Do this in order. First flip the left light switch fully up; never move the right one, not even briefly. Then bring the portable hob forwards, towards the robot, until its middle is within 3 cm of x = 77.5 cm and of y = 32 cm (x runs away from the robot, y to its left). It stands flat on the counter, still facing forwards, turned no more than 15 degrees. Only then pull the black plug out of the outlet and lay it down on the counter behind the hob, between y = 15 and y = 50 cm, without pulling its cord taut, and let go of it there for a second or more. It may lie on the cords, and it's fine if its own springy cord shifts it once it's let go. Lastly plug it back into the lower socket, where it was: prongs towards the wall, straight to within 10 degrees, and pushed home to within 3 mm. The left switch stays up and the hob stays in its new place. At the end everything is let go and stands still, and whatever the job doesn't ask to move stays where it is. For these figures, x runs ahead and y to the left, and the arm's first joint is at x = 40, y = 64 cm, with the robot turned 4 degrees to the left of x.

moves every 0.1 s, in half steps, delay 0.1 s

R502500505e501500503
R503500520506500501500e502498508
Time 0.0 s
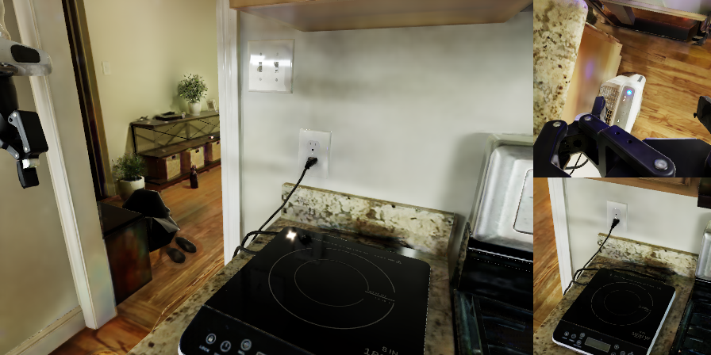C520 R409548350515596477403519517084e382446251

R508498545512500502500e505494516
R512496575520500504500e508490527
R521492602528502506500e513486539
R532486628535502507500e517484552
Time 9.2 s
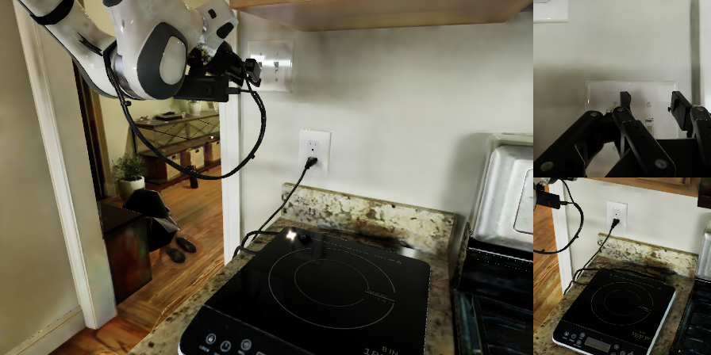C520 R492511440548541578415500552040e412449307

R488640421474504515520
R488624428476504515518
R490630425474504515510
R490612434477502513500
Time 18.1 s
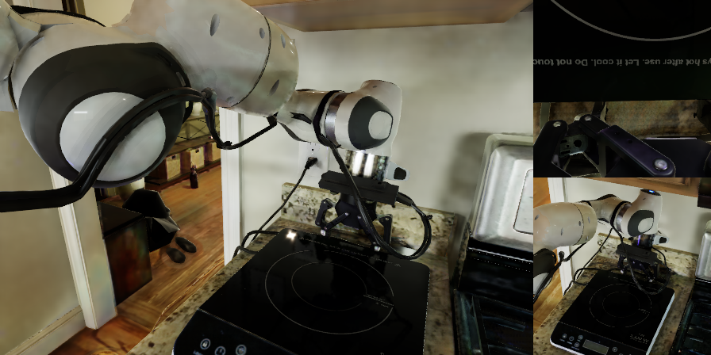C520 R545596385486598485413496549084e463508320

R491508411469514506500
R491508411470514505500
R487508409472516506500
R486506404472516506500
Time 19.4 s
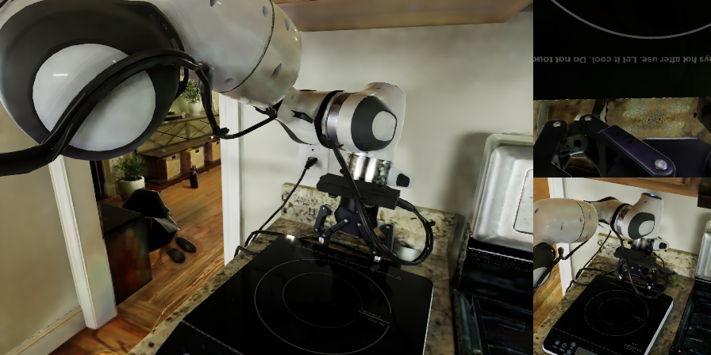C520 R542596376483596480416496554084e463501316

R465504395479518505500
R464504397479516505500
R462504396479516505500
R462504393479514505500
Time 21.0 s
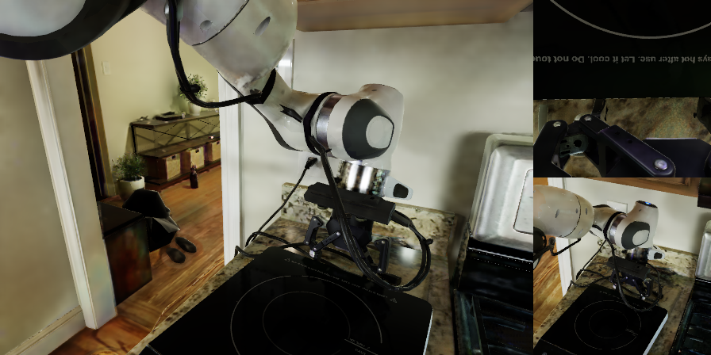C520 R535596364482596480417497556084e460485308

hold
R505502496
R506506494
R507506495
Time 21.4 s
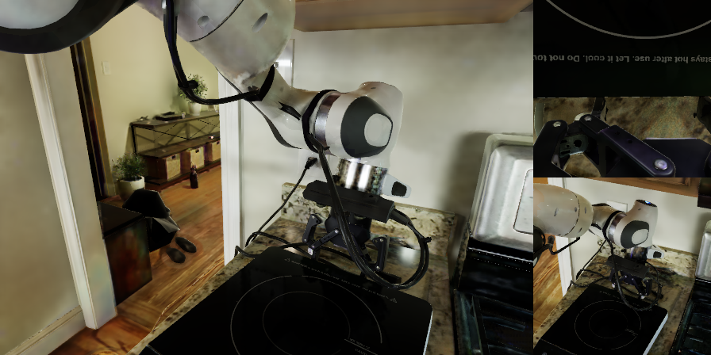C520 R534595365482596480417495556084e460485308

R507506495
R512508502512502490500
R515510510526504480500
R520510522538504471500
R514506525546502468500
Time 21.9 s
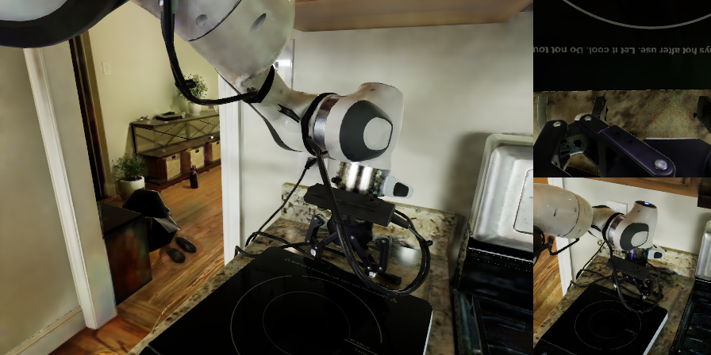C520 R537597366486598486418497556084e459483306

R501486519548502469500
R490468515549500467500
R470438527547500466500
R451414542544500464500
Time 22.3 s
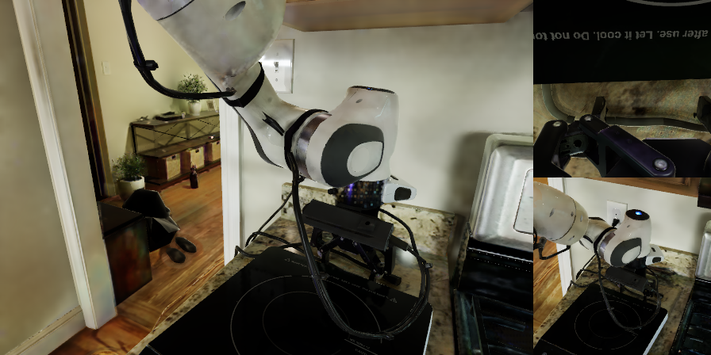C520 R542597370502600508418497558084e457475300

R434398556539500464500
R424390562538500463500
R417390562539502464500
R413390558540502467500
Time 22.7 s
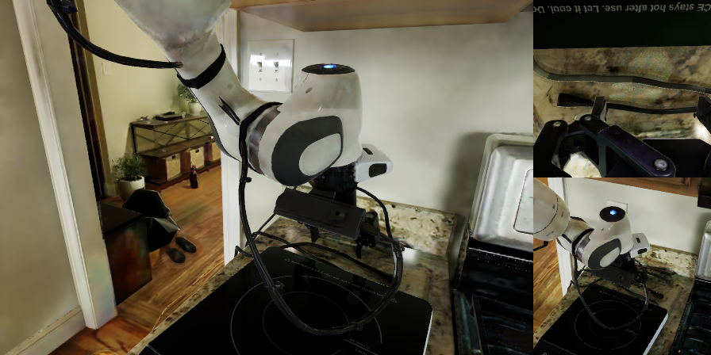C520 R537584379519594528418500557084e449465296

R408392553540504467500
R406392552539504469500
R404392553539502469500
R401390554541502470500
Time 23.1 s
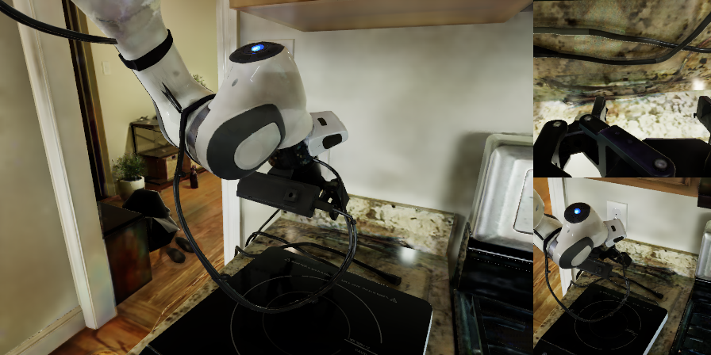C520 R526569389534582545419501558084e440457294

R428418534530504478500
R452448513518504487500
R476470498511504492500
R488476498509502496500
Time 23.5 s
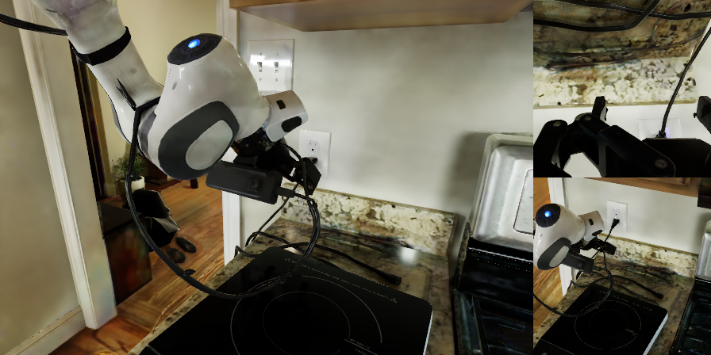C520 R517560395541573555419502559084e434453293

R490478502508502498500
R489478503508502498500
R488482505506500497500
R489488503
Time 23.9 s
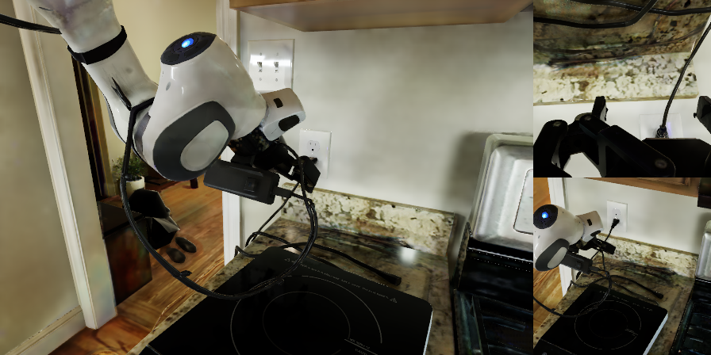C520 R517559394543571556420501560084e433453292

R492494502
hold
hold
hold
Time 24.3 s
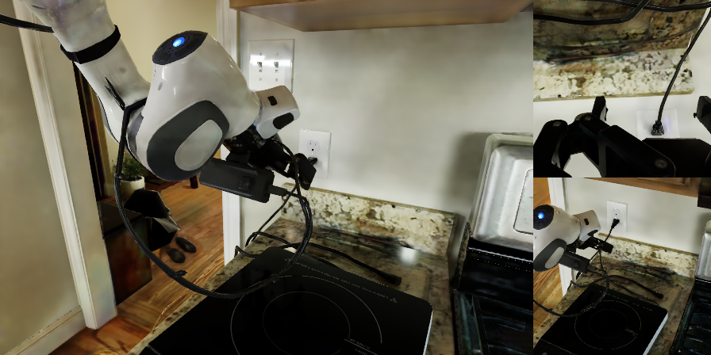C520 R515557395543570557420501560084e432452292

hold
hold
hold
hold
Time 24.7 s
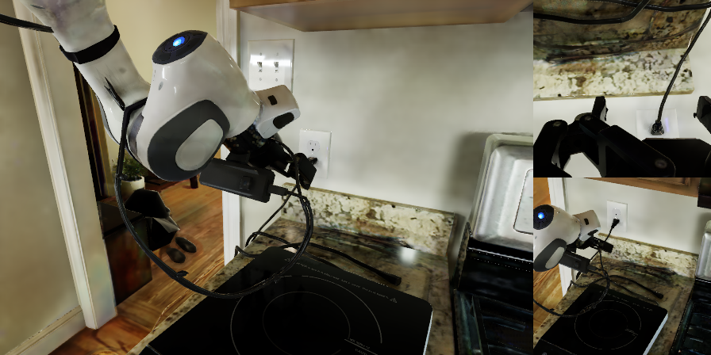C520 R515557395543570557420501559084e433452292

R514502530503496499491
R526504557506492497491
R528504562507492495493
R538510582510488494491
R544516592511486492491
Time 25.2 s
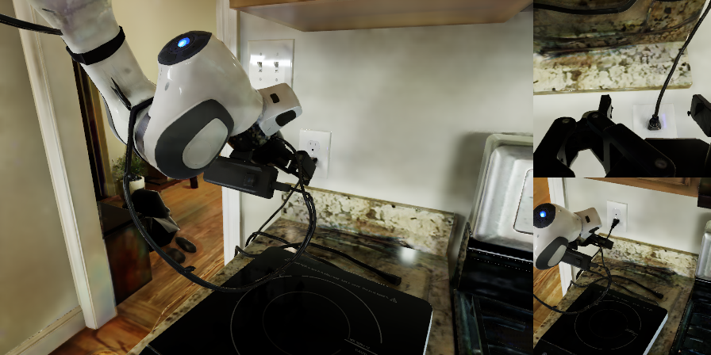C520 R516556399543568559418501558074e435454293

R544516580508486493493
R549520587511486492492
R552520594511484492492
R546520584509486491492
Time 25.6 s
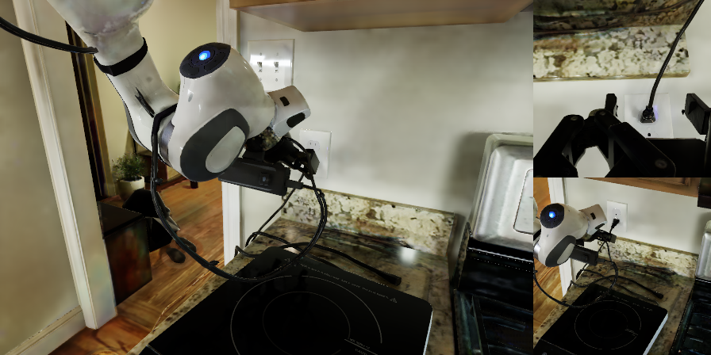C520 R520556409541564565415500553061e442459295

R547520586509488491492
R545520585508488493493
R542520579506490492494
R541520572504492493500
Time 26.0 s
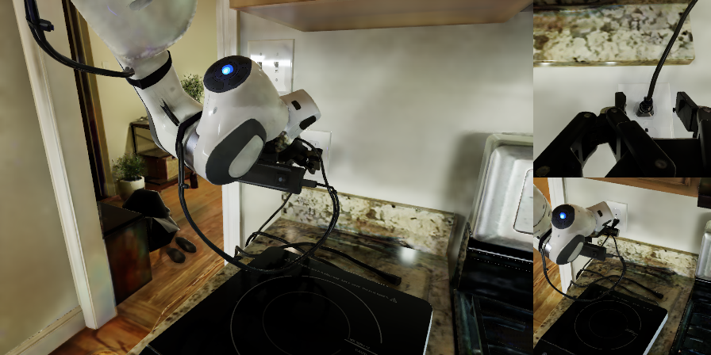C520 R524556418539560570413500549050e449466298

R539522564502494496500
R535522557
R527524544
R525526538495496497500
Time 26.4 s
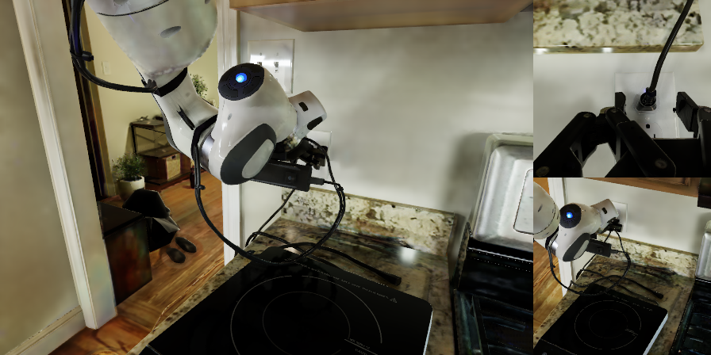C520 R528556425539557573412499548050e453471300

R523526533495496497500
R522526532495496497500
R522526532494498499500
R522526532494498499500
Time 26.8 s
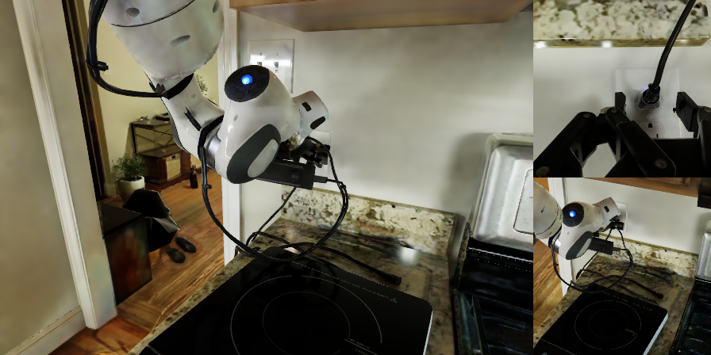C520 R530556428539556573412499547050e454473303

R519526533494498499500
R517526527494498499500
R514526521493498501500
R512528516495498502500
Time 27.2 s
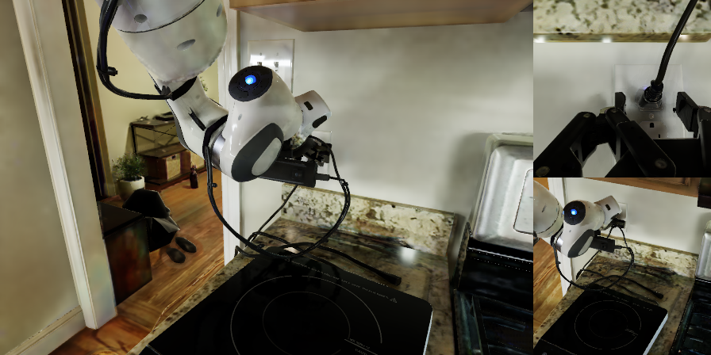C520 R531556431539556573412500547050e454474304

R511526513495498502500
R510526512
R510528512495498502500
R508522511
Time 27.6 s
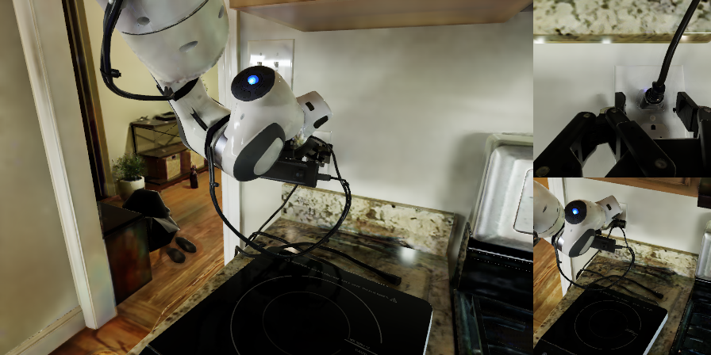C520 R531557432538557573412500547050e455475305

R506516510
R503508506
hold
hold
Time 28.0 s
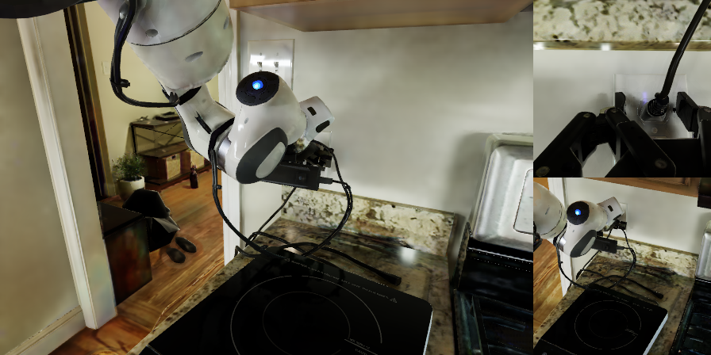C520 R532560433538558572411501546050e455477307

R500498496
R500498496
R497498496
R497498496
R497498496
R497498496
R497498496
R497498496
R493492496500500500490
R487486495500498500490
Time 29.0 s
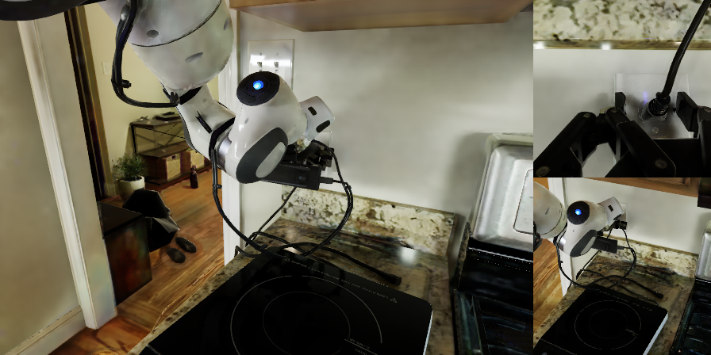C520 R533559433538558572411501546049e455477307

R487486495500500500492
R487490495
R487496495
R487500495
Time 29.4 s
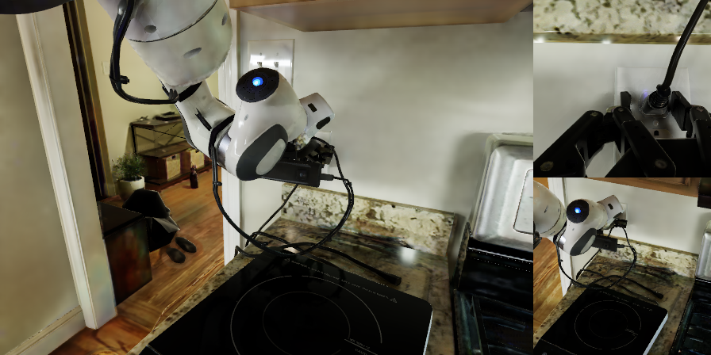C520 R533558433538558572411501546040e455476307

R487500495
R487500495
R488500496
R491498495
R495498497
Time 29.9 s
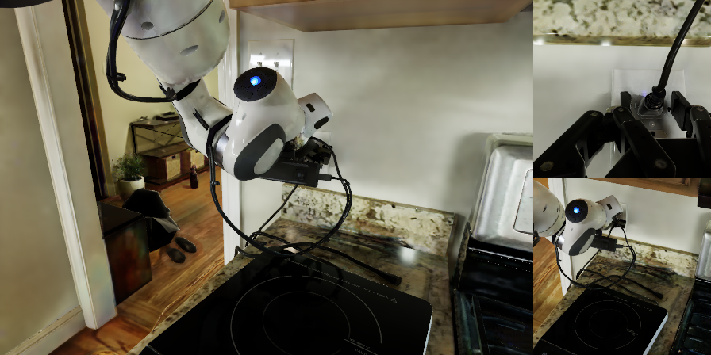C520 R531558433538558572411501546040e454476307

hold
hold
hold
hold
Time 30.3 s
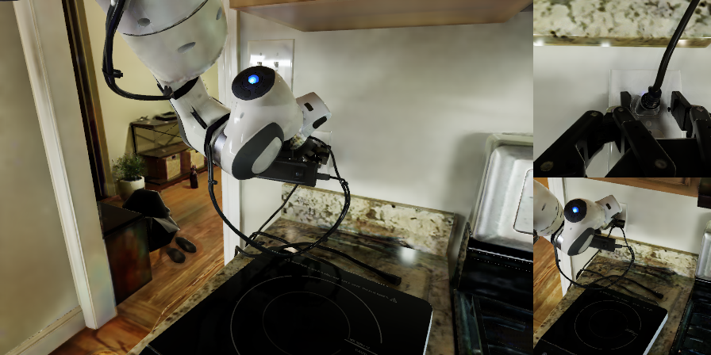C520 R531558433538558572411501546040e454475306

hold
hold
hold
hold
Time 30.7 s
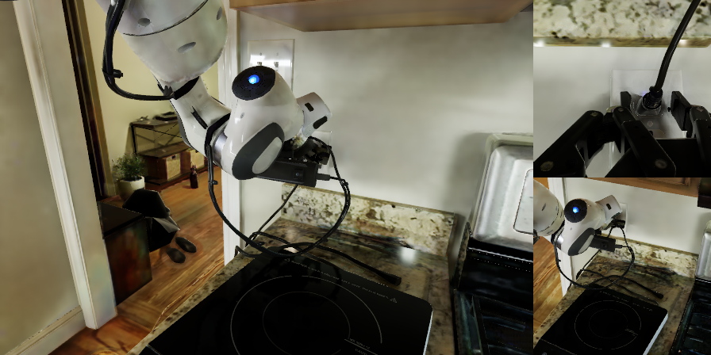C520 R531558432538558572411501546040e454475306

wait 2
R503500504
R506502506
R506502506502498501460
R506502506502498501460
R506502506500498500462
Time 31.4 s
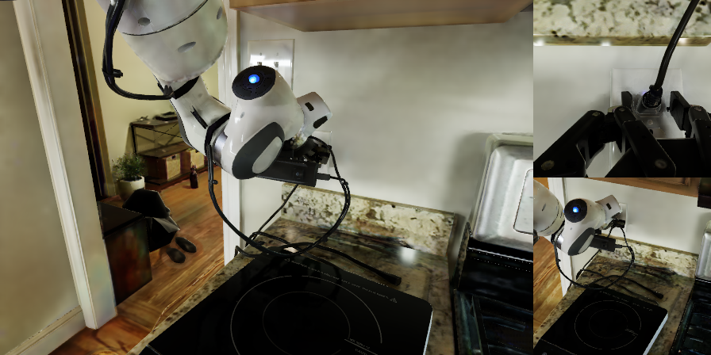C520 R531557433538558572411500546034e454475306

R504506505500498500471
R506508506498498499479
R506508506498498499479
R506508506498498499479
R506508506
R506508506
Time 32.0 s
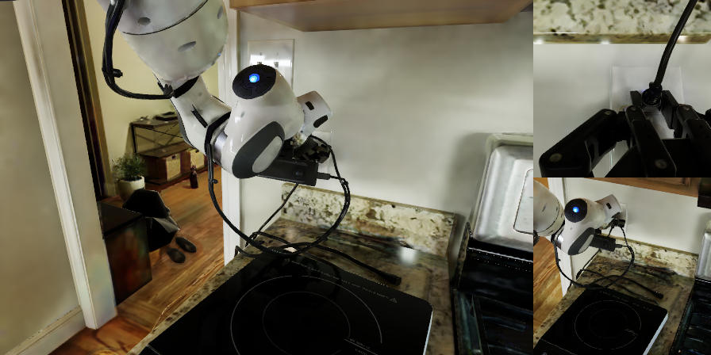C520 R531557433538558572411500546021e454475306

R506508506
R506508506
R504508505
R504508505
R504508505
R504508505
R504508505
R506508506
R504508505
R504508505
R504508505
R504508505
R504508505
R504508505
R504508505
R498508490
R490508476
R482508461
